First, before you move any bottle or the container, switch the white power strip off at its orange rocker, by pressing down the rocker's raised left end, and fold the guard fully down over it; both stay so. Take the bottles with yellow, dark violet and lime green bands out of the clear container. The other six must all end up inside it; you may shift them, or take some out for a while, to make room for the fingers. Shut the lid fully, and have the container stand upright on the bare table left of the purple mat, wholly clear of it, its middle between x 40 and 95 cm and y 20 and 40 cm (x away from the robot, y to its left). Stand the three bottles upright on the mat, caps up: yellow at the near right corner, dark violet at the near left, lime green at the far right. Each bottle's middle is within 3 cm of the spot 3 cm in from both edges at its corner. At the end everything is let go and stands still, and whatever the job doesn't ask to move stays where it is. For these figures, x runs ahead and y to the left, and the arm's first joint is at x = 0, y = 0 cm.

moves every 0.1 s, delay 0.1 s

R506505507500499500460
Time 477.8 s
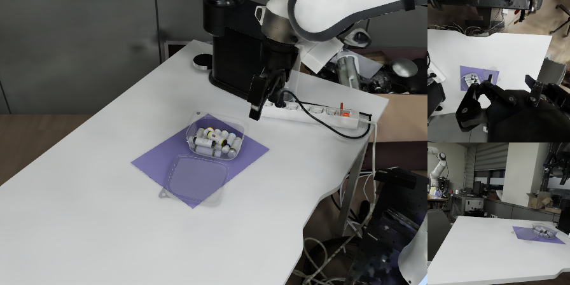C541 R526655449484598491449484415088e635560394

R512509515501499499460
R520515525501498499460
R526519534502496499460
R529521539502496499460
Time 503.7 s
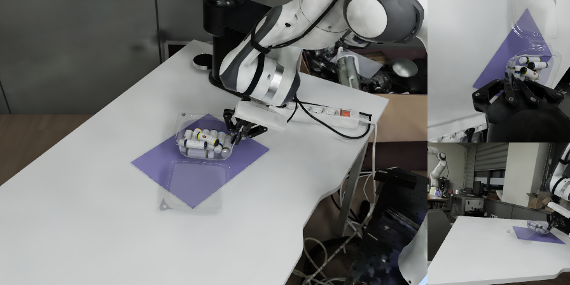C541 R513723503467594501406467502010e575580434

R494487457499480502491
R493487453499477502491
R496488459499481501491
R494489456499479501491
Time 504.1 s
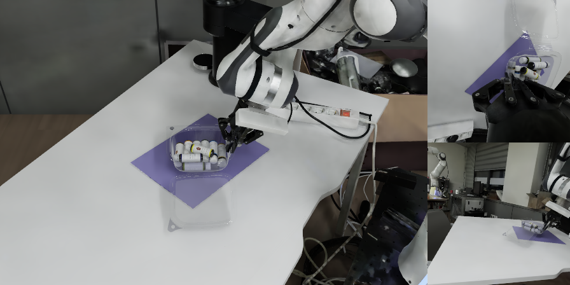C541 R510722495467594495407467487010e576578432

R493489452499477501491
R495490459499481501491
R495491456499480502491
R494491453499477502491
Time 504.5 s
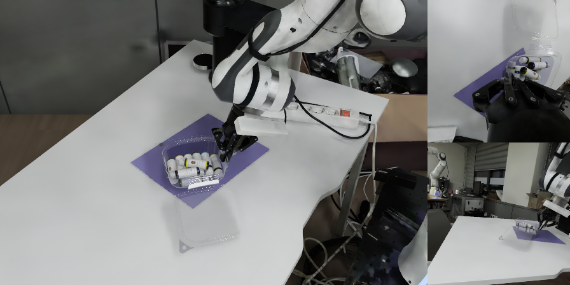C541 R506722485469594490410467471010e576577430

R497492461499481501491
R495492458499479501491
R494492454499477501491
R496492460499481501491
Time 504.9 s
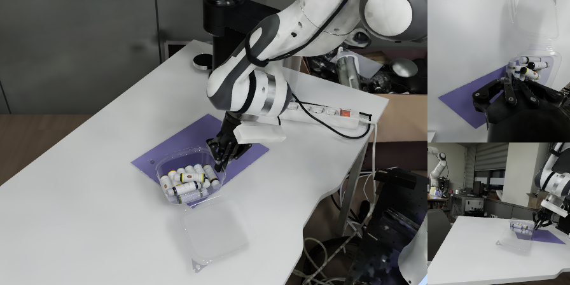C541 R502722473472595483419467452010e576576427

R495493457498480501491
R495494454498477501491
R497494462498481501491
R495494459499479501491
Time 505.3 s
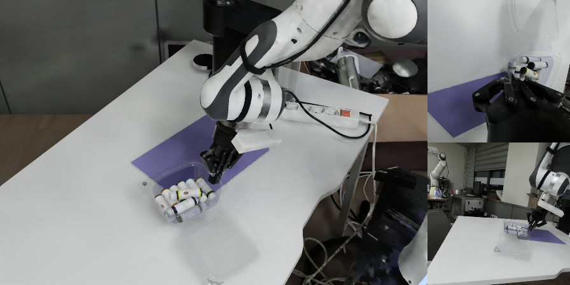C541 R499722463476595478429467438010e575576425

R494495456499477501491
R496495462498481501491
R494496459498480501491
R492498457498477501491
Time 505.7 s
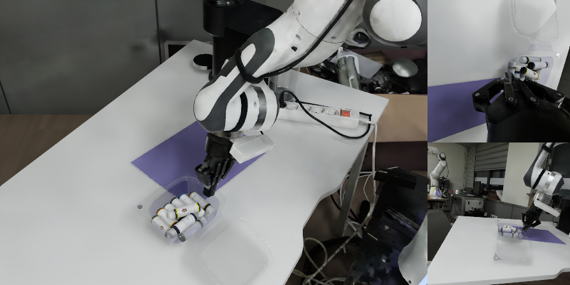C541 R496723454480595475440468427010e574576423

R494498464498481501491
R492499461498479501491
R490501459498477501491
R492501466498481501491
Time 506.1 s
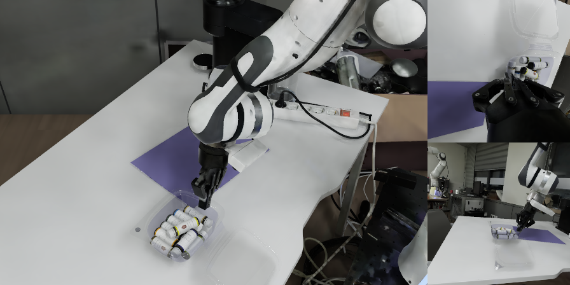C541 R494723443485595472455468417010e573576421

R490503463498480501491
R490505464498480500491
R491505467497481500491
R493511473497485500491
